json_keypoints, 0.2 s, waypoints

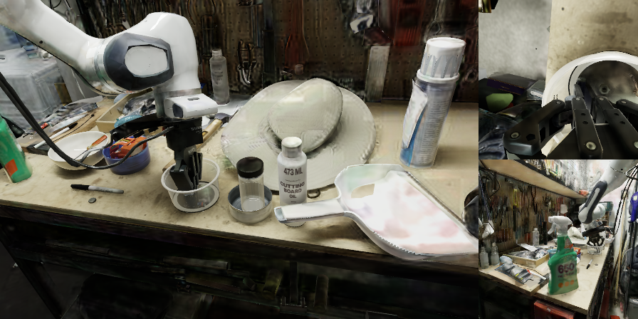R 429 -365 18, -32 -10 -94, 94 12 -33, 10. Camera -25 -627 449, 79 27 -56, 27 -96 -8
{"arm": {"points": [467.7, -353.4, 131.3, 415.1, -367.1, 23.3, 442.9, -363.6, 13.4]}}

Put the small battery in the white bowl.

{"arm": {"points": [484.3, -348.3, 174.9, 435.0, -361.3, 65.8, 453.6, -358.8, 58.9]}}
